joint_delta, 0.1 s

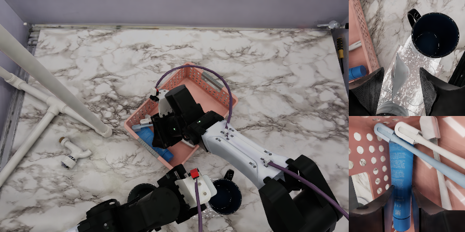R joints 37 122 82 -16 -28 12, 333 56 29, 11 68 -73, 58 -64 -51, 25. L joints -64 78 47 -2 -4 -3, 185 -38 135, 43 -71 -55, -86 -51 -1, 54. Camera 148 0 756, 34 1 -94, 2 -100 0

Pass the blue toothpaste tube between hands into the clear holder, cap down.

R499506555379509495475 L511413515385534481501
